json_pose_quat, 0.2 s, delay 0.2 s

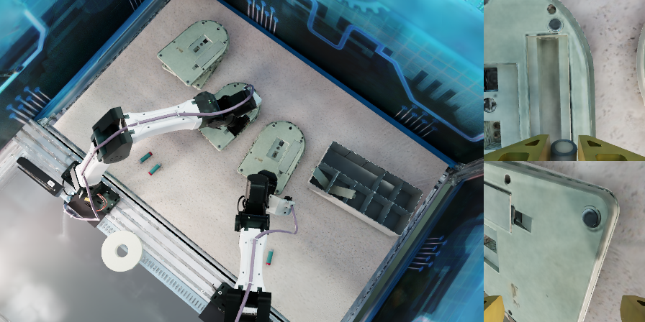R 333 -128 65, 56 17 -81, -77 -26 -59, 59. L 453 59 80, 39 -9 -92, -17 -98 3, 13. Camera 138 -195 1281, 17 13 -98, 62 -79 0
{"right": {"position": [0.333, -0.128, 0.065], "rotation": [0.244, -0.770, 0.559, -0.189], "gripper": 0.059}, "left": {"position": [0.453, 0.059, 0.080], "rotation": [0.031, 0.975, -0.083, 0.204], "gripper": 0.013}}

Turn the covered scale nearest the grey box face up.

{"right": {"position": [0.335, -0.126, 0.078], "rotation": [0.285, -0.742, 0.567, -0.215], "gripper": 0.060}, "left": {"position": [0.473, 0.062, 0.080], "rotation": [0.023, 0.970, -0.076, 0.229], "gripper": 0.000}}
